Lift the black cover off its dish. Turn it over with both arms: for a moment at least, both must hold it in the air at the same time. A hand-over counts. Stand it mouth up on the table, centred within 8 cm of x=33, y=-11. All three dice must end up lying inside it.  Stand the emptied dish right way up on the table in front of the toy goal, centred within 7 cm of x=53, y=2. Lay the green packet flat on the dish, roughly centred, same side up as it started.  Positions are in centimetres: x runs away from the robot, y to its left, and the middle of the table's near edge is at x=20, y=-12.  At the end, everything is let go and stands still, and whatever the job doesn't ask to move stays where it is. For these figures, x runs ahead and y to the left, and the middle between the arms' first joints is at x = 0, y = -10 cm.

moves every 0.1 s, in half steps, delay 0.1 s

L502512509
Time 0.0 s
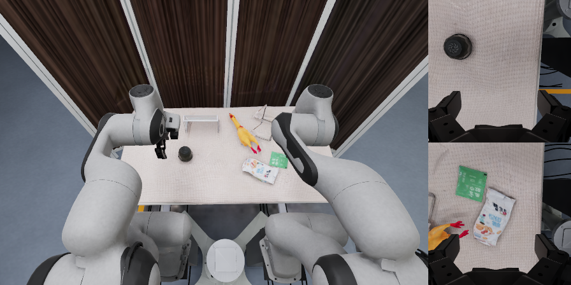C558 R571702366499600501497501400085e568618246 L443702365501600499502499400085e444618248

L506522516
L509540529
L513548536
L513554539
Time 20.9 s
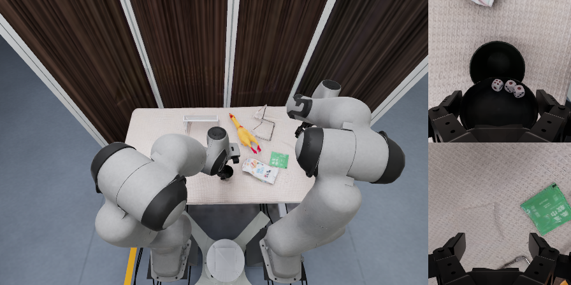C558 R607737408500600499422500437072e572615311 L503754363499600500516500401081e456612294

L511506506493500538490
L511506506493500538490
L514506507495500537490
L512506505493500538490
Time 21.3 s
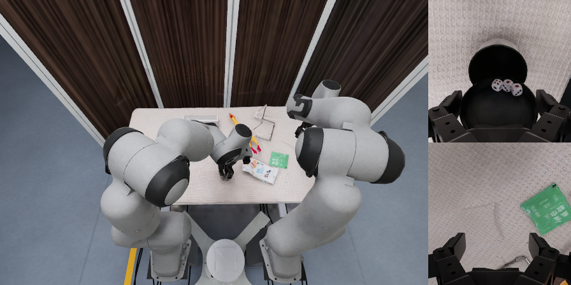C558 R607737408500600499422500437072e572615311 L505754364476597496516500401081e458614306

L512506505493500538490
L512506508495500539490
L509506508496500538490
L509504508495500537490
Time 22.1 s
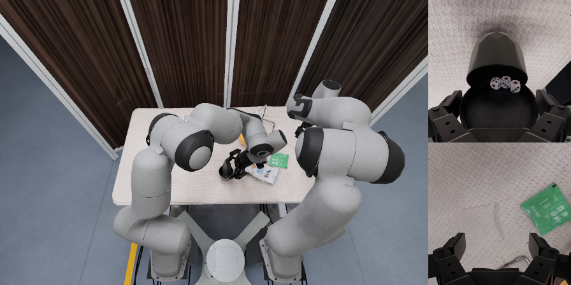C558 R607737408500600499422500437072e572615311 L510756364428568487517499401081e473634333

L507502508497500530490
L507500508499500523490
L501500507499500511490
L497500505
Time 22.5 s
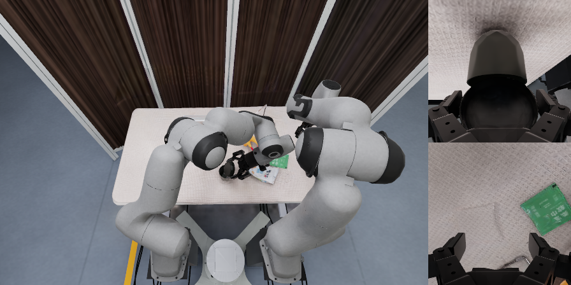C558 R607737408500600499422500437072e572615311 L512756365419557486517500401081e481643337

L497500503
L496500501
L496500501
L496500501
hold
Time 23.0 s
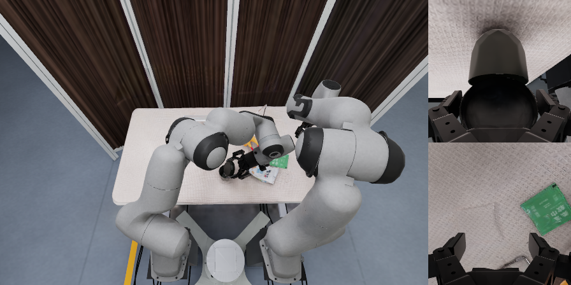C558 R607737408500600499422500437072e572615311 L511756365418556486517500401081e481643337

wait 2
L497494500501500492490
L493486501502500485490
L485474498505500472490
L481468493505500466490
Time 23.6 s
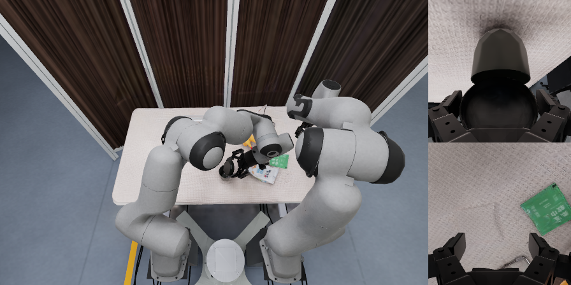C558 R607737408500600499422500437072e572615311 L511754366424564488516500401081e476636332

L479474494505498461490
L479478500505498463490
L481494514507498462490
L480502523507500462490
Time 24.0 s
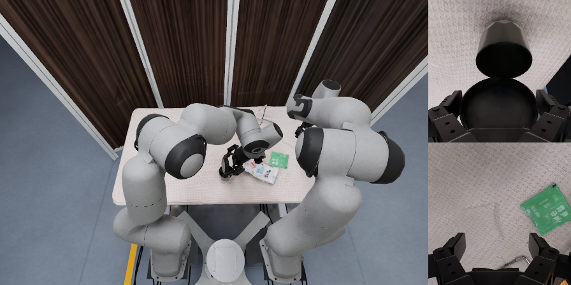C558 R607737408500600499422500437072e572615311 L507749367445583491517501401081e464622321

L480510528505500461490
L478508530504498462490
L481508530505498463490
L484508530507498462490
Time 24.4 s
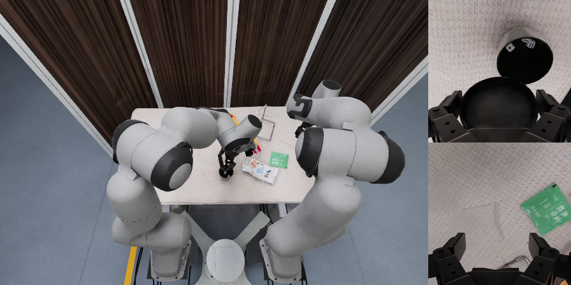C558 R607737408500600499422500437072e572615311 L503750374466594494518500402081e458616312

L484508530507498462490
L481508530507498462490
L482508531507498462490
L484508530505498461490
